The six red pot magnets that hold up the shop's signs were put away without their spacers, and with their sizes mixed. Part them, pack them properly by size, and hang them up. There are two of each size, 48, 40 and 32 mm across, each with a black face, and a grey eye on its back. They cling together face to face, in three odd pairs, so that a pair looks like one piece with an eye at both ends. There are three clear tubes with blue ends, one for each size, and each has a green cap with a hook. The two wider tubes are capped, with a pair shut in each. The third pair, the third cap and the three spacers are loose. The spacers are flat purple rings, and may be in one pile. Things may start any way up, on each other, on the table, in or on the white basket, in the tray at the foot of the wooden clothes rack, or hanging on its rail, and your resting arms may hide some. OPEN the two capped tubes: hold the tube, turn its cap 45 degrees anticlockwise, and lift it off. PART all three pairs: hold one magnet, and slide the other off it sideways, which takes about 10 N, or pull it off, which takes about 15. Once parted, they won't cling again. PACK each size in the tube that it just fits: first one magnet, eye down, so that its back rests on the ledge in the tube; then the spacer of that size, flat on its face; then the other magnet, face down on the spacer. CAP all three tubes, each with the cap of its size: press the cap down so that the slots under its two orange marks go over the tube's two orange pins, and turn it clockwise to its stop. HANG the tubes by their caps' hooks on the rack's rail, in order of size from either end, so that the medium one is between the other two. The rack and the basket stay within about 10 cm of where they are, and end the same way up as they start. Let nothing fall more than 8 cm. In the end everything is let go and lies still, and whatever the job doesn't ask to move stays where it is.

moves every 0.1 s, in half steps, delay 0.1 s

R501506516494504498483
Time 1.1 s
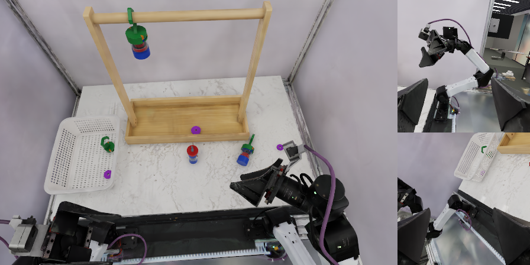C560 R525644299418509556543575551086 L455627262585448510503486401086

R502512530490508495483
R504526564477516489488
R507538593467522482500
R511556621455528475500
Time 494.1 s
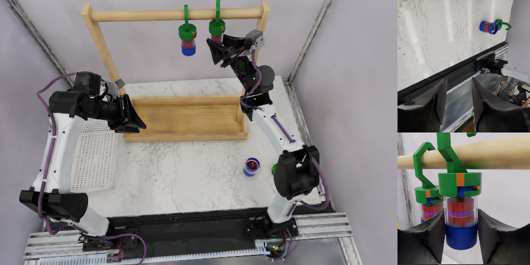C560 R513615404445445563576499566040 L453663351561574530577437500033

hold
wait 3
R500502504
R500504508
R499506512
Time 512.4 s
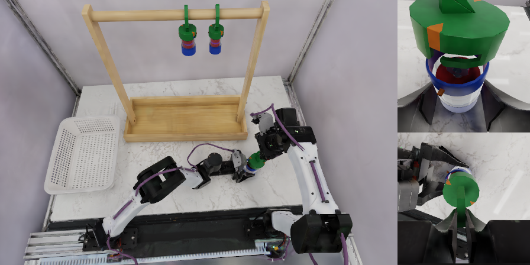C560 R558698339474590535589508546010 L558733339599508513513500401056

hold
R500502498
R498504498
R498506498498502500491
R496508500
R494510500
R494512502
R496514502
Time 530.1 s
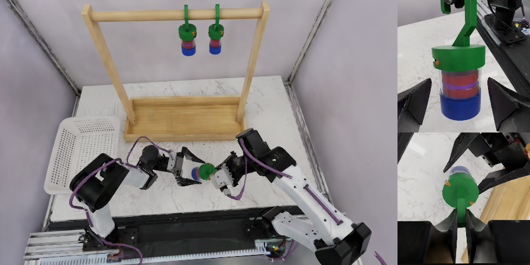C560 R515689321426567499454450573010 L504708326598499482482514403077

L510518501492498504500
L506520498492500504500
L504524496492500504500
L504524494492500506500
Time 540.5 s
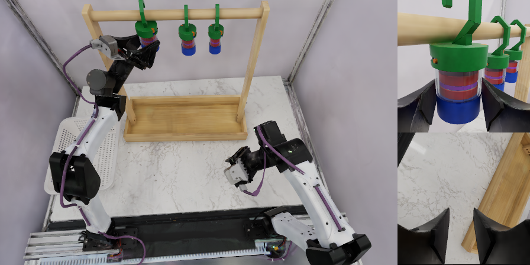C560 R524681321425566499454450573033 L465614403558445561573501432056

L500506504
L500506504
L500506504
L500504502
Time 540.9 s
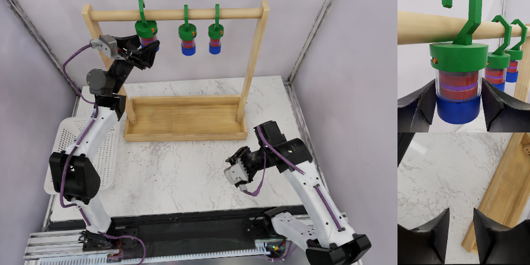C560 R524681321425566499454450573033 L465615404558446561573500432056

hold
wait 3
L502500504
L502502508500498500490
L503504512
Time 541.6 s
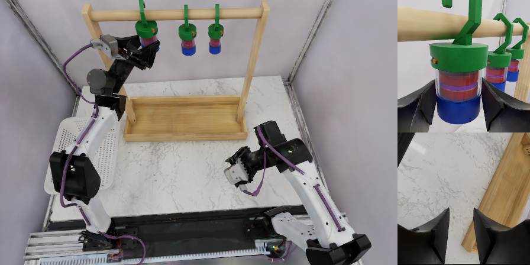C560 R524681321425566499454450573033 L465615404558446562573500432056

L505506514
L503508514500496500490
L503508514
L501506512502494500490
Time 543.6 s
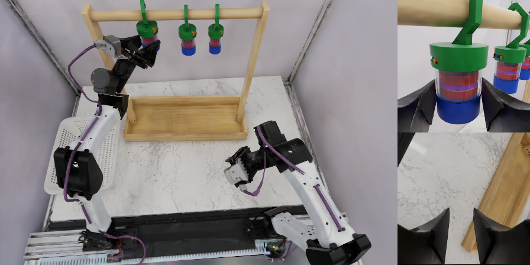C560 R524681321425566499454450573033 L464618409555447564576500435056

L502498498
hold
L502502498
L502508500
L500512500
L498516502
L498520504
L500528506
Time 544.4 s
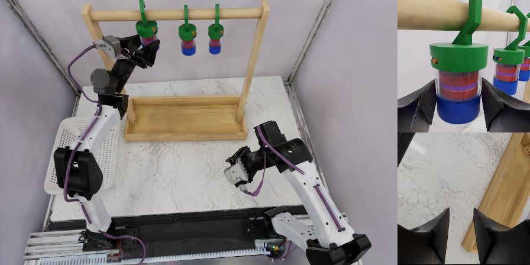C560 R524681321425566499454450573033 L464617408555445563576501435056

L500532506
L500538508
L500538508494500502490
L499538510492500502490
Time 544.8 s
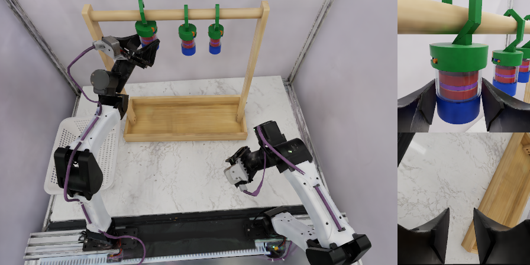C560 R524681321425566499454450573033 L464617408555444562576502435056

L499538510492500504490
L499536510492500504490
L499536510492500502490
L499532510492500502490
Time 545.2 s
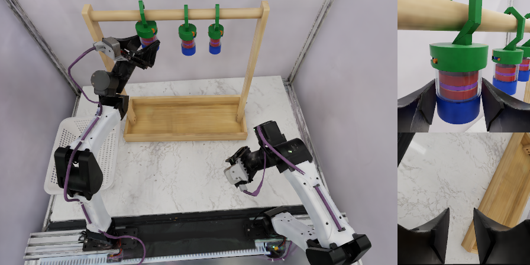C560 R524681321425566499454450573033 L464619408555445563576501435056

L500520506
L500508502
hold
hold
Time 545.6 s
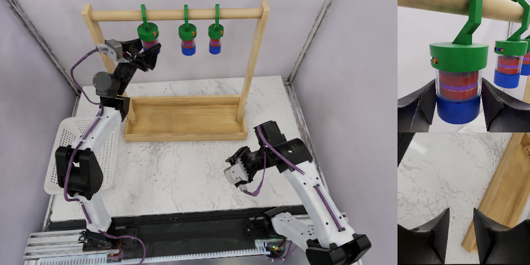C560 R524681321425566499454450573033 L464622409555446564576500435056

hold
L500500500500500500524
L500500500500500500524
L500500500500500500523
L502508504
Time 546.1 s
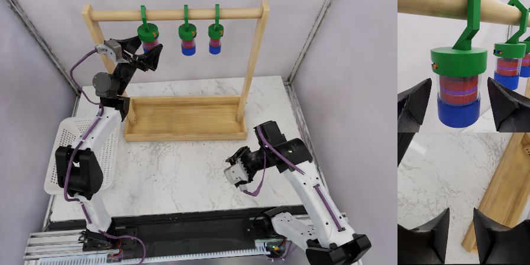C560 R524681321425566499454450573033 L463620408554444562576501435079

L502514506492502504500
L504514506492502504500
L504514506492502504500
L506512504494502504500
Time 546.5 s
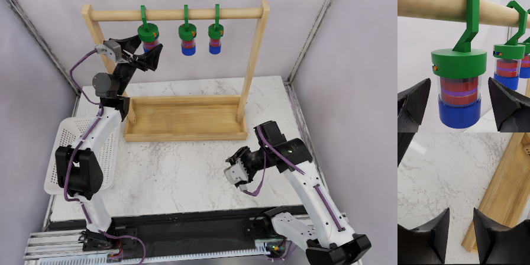C560 R524681321425566499454450573033 L463620408554444563576501435079

L504508502
L504504500
hold
L499500490
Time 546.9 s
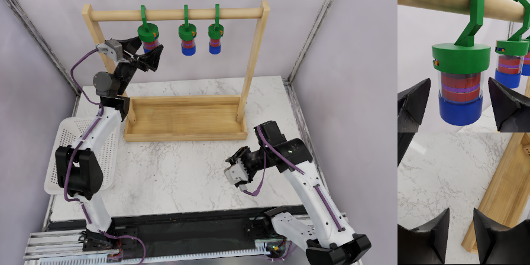C560 R524681321425566499454450573033 L464622409555447565576499435079

L493498484504502500500
L482508469506502498500
L473514452508502498500
L460516430510500499500
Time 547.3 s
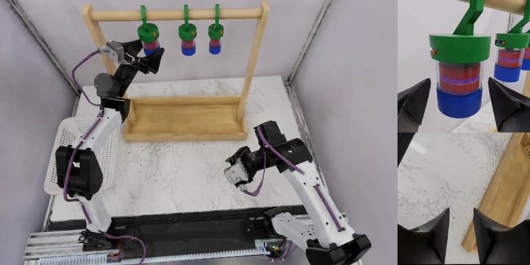C560 R524681321425566499454450573033 L463628408556450566576499434079

L453506411514500497500
L464500394516502495500
L477498386516502495500
L490498393514504495500
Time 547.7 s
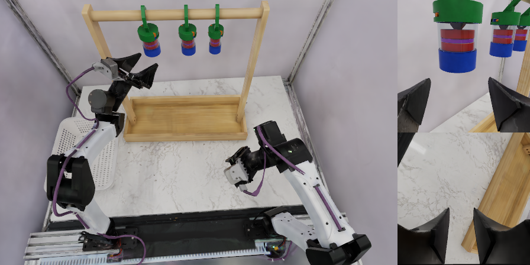C560 R524681321425566499454450573033 L457634396556450567576499435079

L498498404512502495500
L502494426510502497500
L501496444508502496500
L504492466506502496500
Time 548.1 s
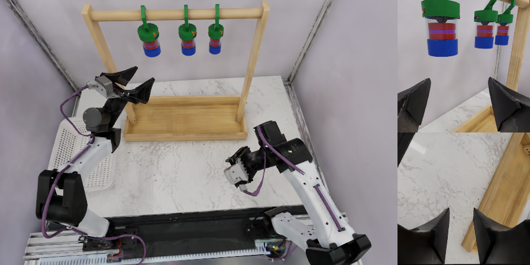C560 R524681321425566499454450573033 L456635385555449566576500435079

L505492478506502496500
L507492486506502496500
L507492486504502496500
L507494486
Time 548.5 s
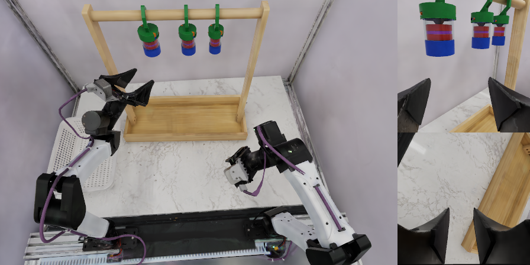C560 R524681321425566499454450573033 L456635384555448565576500435079

L507494488
L505494488
L500492492
L496492494
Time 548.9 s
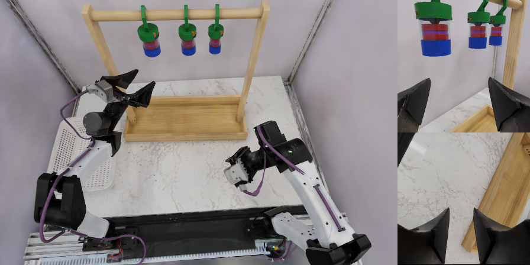C560 R524681321425566499454450573033 L457635383556447564575501434079

L496494498
hold
L498502504
L500504504
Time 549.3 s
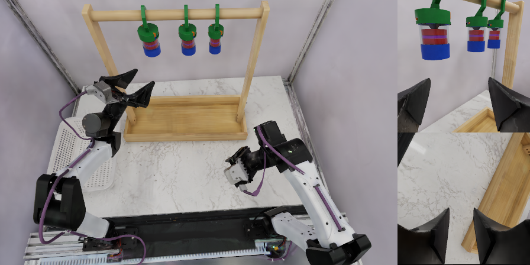C560 R524681321425566499454450573033 L457634382555446563575501434079

L500504504
L500504504
L500504502
L500504502
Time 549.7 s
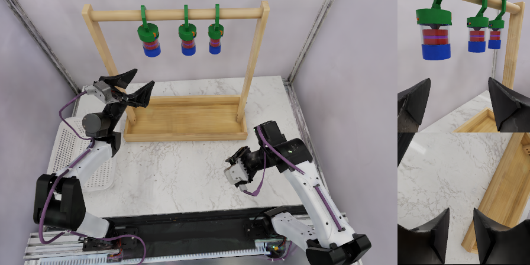C560 R524681321425566499454450573033 L457634382555446563576500435079

L500504502
L500504502
L500504502
L500504502
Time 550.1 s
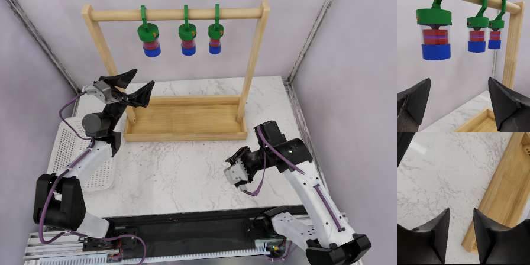C560 R524681321425566499454450573033 L457634382555446563576500435079

L500504502
L500504502
L500504502
L500504502
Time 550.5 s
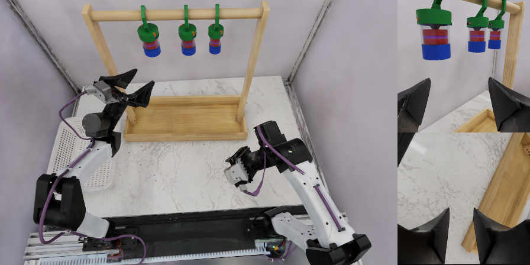C560 R524681321425566499454450573033 L457634382555446563576500435079

L500504502
hold
hold
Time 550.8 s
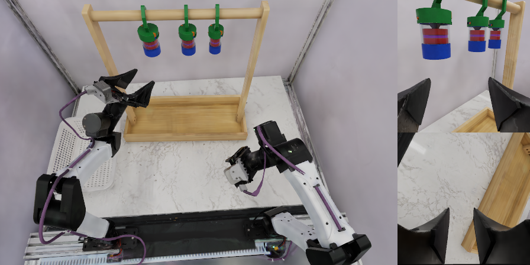C560 R524681321425566499454450573033 L457634382555446564576500435079

done
